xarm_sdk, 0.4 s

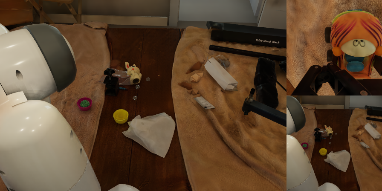R 498 130 63, 0 -2 -100, 74 68 -1, 65. Camera -206 -37 892, 68 -21 -70, -31 -95 -2
arm.set_servo_cartesian([497.7, 129.8, 62.6, -179.3, 0.6, 132.5])
arm.set_gripper_position(616)

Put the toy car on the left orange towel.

arm.set_servo_cartesian([494.2, 136.5, 48.5, -180.0, 0.0, 132.4])
arm.set_gripper_position(236)
